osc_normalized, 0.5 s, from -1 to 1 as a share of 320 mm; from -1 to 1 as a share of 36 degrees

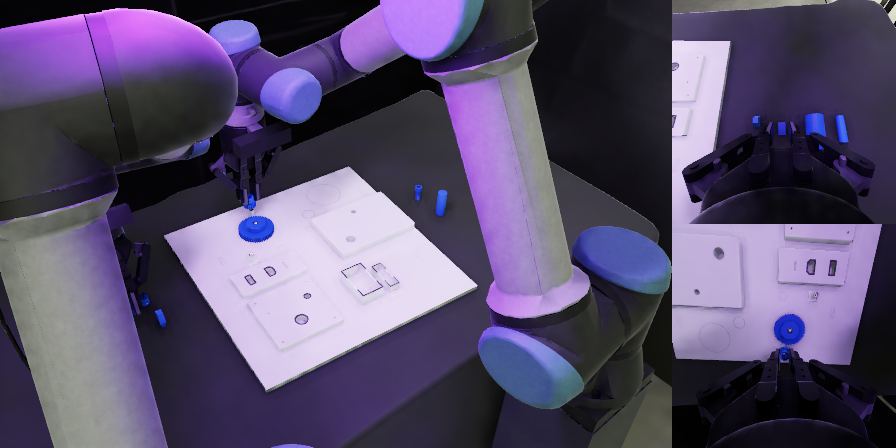R 582 -77 68, 0 0 -100, 8 100 0, 14. L 497 209 43, -47 6 -88, 13 99 0, 24. Camera -272 427 835, 59 -48 -65, -63 -77 0

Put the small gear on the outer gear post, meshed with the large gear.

[0.000, 0.001, 0.001, 0.000, 0.000, 0.000, 1.00, 0.000, 0.000, 0.000, 0.000, 0.000, 0.000, 0.43]
